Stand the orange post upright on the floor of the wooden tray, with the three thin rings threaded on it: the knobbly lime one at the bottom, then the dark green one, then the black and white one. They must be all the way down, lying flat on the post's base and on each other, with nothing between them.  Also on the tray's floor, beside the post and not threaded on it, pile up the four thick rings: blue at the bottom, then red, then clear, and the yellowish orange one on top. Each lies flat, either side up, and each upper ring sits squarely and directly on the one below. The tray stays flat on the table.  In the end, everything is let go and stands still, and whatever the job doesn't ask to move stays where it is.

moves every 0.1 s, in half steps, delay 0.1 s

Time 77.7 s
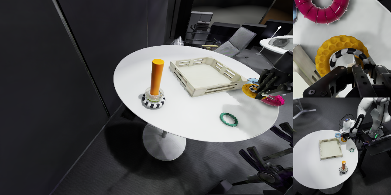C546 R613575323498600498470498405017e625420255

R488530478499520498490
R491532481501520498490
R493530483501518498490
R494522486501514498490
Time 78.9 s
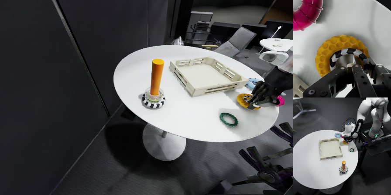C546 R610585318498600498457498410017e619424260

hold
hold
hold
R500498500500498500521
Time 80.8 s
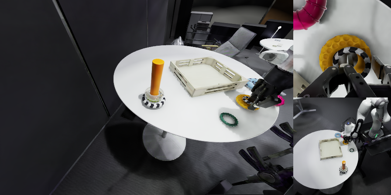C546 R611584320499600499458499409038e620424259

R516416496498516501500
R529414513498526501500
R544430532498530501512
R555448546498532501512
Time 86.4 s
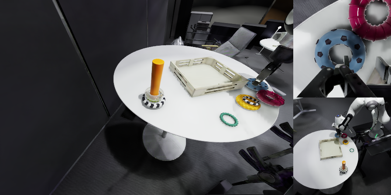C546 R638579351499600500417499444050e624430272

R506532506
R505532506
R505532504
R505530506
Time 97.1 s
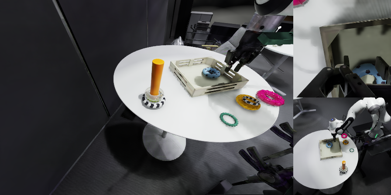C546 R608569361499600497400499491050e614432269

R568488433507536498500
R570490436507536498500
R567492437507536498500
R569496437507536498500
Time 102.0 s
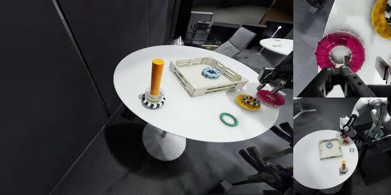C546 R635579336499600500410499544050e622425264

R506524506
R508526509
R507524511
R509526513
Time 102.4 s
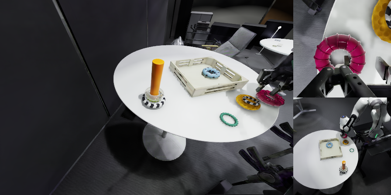C546 R635580335498600499410499544050e622426265

R509528513
R509526513
R508526509
R508528507
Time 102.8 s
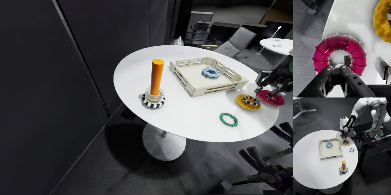C546 R635583335498600499410499544050e621427266

R508524507
R508520509
R508516509
R507512511
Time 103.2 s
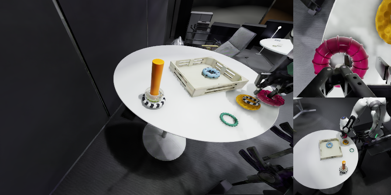C546 R635584334499600499410499544050e621428267

R507512511
R507512511
R506512508
R505508506501498498460
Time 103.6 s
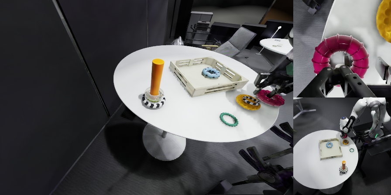C546 R636585335499600500410500543050e620429268

R503506503501498498460
R499502502500500500460
R500498500502500501462
R498496499502500501470
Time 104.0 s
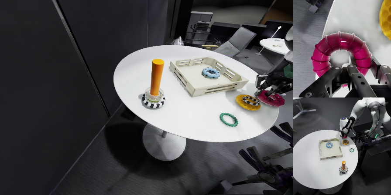C546 R636586336500600500410500543030e619430269

R499496498500500500470
R499498496500500500470
R499498496
R499498496
R499498496
R499498496
R499498496
R499498496
R499498496
R499498496
R499498496
R499498496
R499498496
R499498498
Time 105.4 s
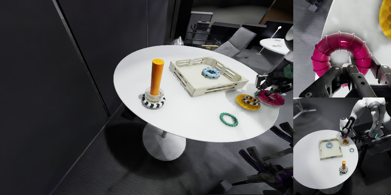C546 R636586336500600500410500543030e620430269

hold
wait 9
R501480496
R502462492
R492432498
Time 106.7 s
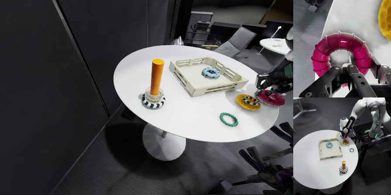C546 R636585336500600501409500542030e620429268

R480408504
R460410521
R446422534496504505490
R444438546497504503490
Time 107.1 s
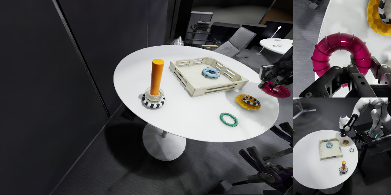C546 R633574338501600502409500541030e622424261

R444454560
R447466572
R445472577495504496490
R448482582495502494490
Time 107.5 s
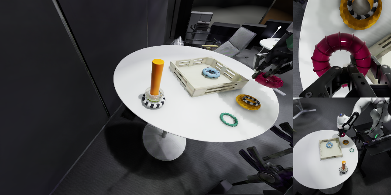C546 R623566345497600502409497542030e622422258

R448494587496502493490
R446502588496502493490
R443510589495502490490
R443516591494502492490
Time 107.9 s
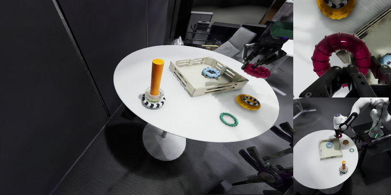C546 R613561356496600502409496542030e619425260

R442518593494502492490
R444524594494504494490
R444528594495504494490
R442530593495504494490
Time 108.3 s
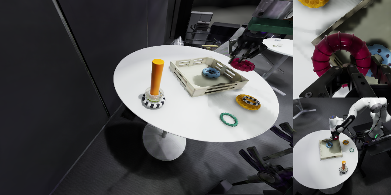C546 R604560367498600502409497541030e613431266

R440538593495504496490
R439544590495504496490
R444548581493504496490
R452560567492504498490
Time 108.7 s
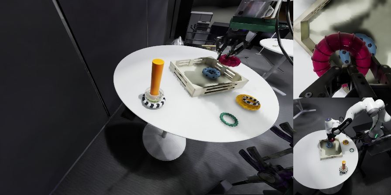C546 R595561378499600503409498542030e609438272

R462566555494502498490
R470566543494502500490
R479564527494504500490
R485560514494504500490
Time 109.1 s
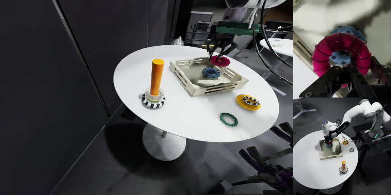C546 R591566385500600503409499541030e606446278

R489554507493504502490
R491546503493504502490
R493544504495504503490
R493542504495504503490
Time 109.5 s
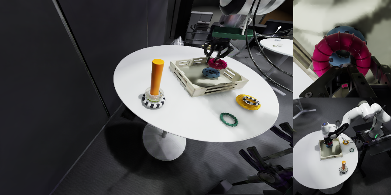C546 R590570386501600502409500541030e605450280

R493546502495504503490
R493546504
R493542504
R492536506
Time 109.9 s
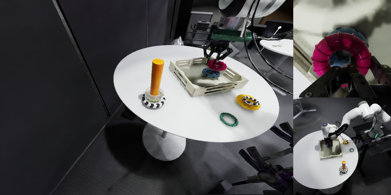C546 R590572385501600501409501542030e605451280

R491532508
R491530508
R491530508
R494528506
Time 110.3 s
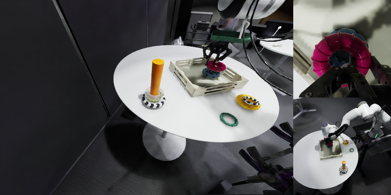C546 R590574385500600501409500542030e605452281

R496520505
R499510504
hold
R498494499
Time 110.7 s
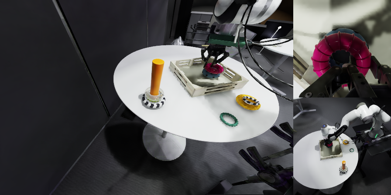C546 R589577386500600500410500543030e605454282

R499494496
R500494494
R502496492
R502496492
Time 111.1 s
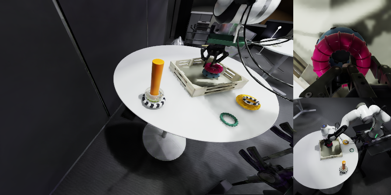C546 R589577387500600500410500543030e604455283

R502496492
R502496494
R502496494
R502496494
R501496496
R501496496
R501496496
R503498497
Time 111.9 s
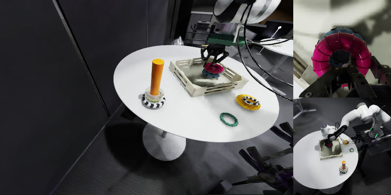C546 R589577386500600500410500543030e605455283

R503500497
R503500497
hold
hold
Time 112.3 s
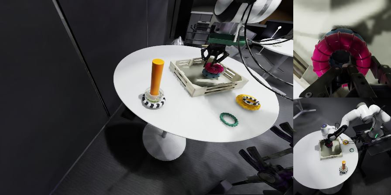C546 R589577386500600500410500543030e605454282

hold
hold
hold
R500500500501498498520
R500500500501498498520
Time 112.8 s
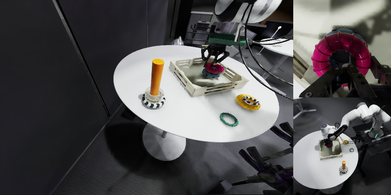C546 R589577386500600500410500543030e605454282

R500500500501498498520
R500500500501498498514
R500502500501498498505
hold
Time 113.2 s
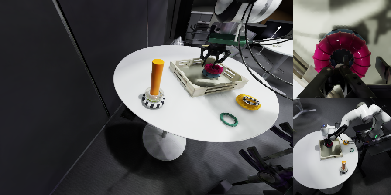C546 R589576386500600500410500543050e605454282

hold
hold
hold
hold
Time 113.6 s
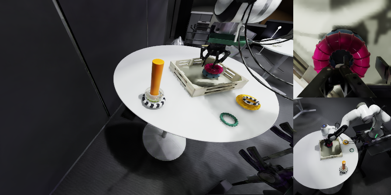C546 R589576386500600500410500543050e605454282

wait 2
R502482499
R503464497
R495440484496504505500
R484420470491508510500
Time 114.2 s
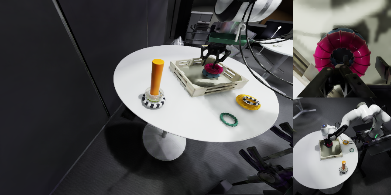C546 R589575386501600500409500542050e605453282

R462420453483514514530
R445428441480518517530
R433440438478520518528
R422454434477520520519
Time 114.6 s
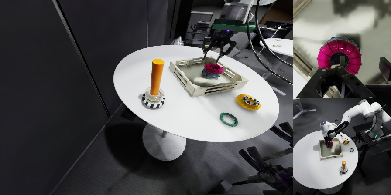C546 R585564381496600494411499546065e607447279

R414462434477522520510
R411466435478522523500
R432476454484518518500
R432476454484518518500
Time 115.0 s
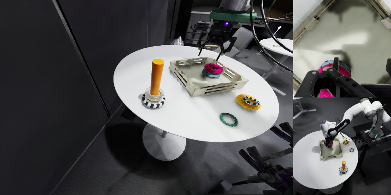C546 R574559373488598485415497553080e608443276

R429474451482520519500
R417472443477522522500
R434476457482518518500
R432474456482518519500
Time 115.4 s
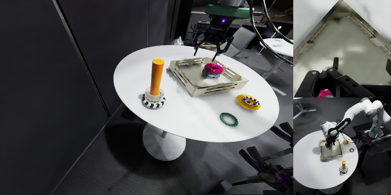C546 R565556366480596479419496559080e608442275

R428474455481520521500
R418472448477522522500
R437476460482518518500
R433476459482520518500
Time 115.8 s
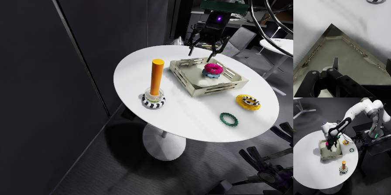C546 R555554359472592473423496564080e608441274

R428476455479522521500
R418474446477522522500
R437478460482518519500
R435478459480518519500
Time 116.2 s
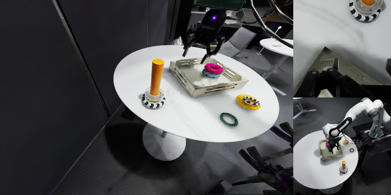C546 R546553353464588468428496569080e607440273

R429478458479520521500
R419476450477524522500
R438480464480520517500
R443484466480518517500
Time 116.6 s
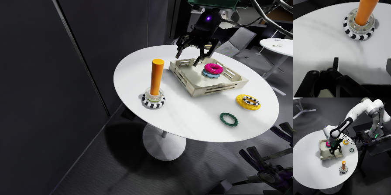C546 R536551346456582464433497574080e607440272

R446488471482518518500
R444490472482520518500
R449490476483518516500
R455492484485518514500
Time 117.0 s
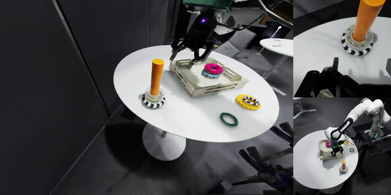C546 R529551340450577460436499577080e606440272

R466492494490516512500
R471496499493514510500
R476498503493512508500
R476500503494512506500
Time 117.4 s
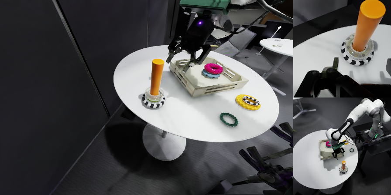C546 R525551336447574459439500579080e606440272

R475502505494512506500
R473504506496512507500
R473506506496512507500
R476506509496512507500
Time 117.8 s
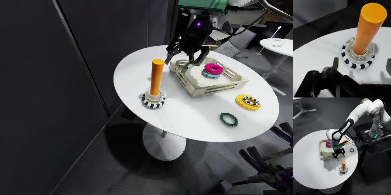C546 R522552334446573459439500579080e606440271

R482504511496512507500
R485502514496510505500
R487502517496510505500
R487500517496510505500
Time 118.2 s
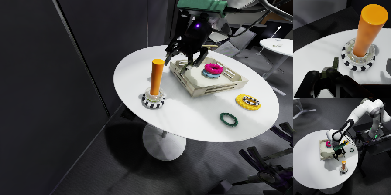C546 R522552334445573459440500580080e606440271

R487500517496510505500
R489502515496508505500
R492502512497506503500
R493502508
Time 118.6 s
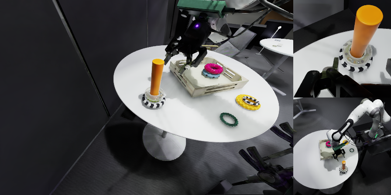C546 R521552335442571460443500582080e606441272

R494500506
R493498504
R495498503
hold
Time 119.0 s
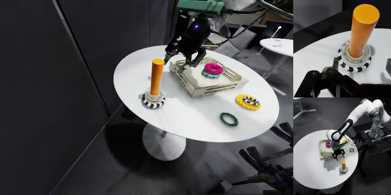C546 R520553336442571460444500583080e606441272

hold
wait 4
R486508490
R472516481
R457526470
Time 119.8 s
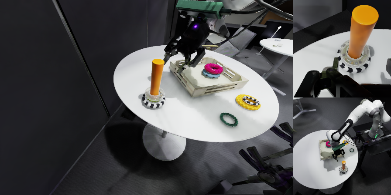C546 R520553335442571460443500582080e605442273

R449532468
R451530470
R457526476
R465522483
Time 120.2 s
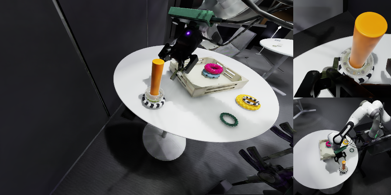C546 R513557331442570459443501582080e603443272

R472516487
R478514489
R480512492
R482512490
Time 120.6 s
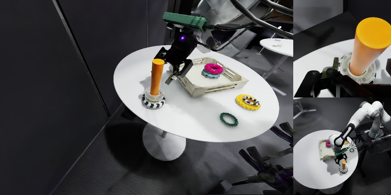C546 R509559328442570459443501582080e601445272

R480512490
R480512490
R483508493
R489506495
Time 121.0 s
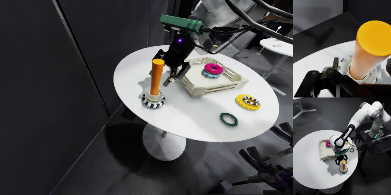C546 R507560327442570459443501582080e600446272

R492504498
R494502498
R496502499
R496502499502500499460
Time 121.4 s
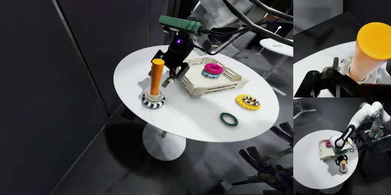C546 R507561327442570459443501582080e600446272

R496502499502500499460
R498502499502500501460
R500502500500500500460
R502502501500500500460
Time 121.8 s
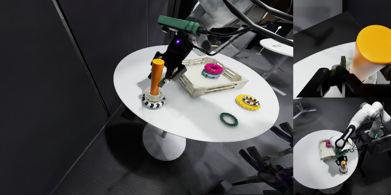C546 R506561326442571460443500582054e599446272

R504502501500500500460
R504500501500500500460
R502500501500500500460
R502500499500498500460
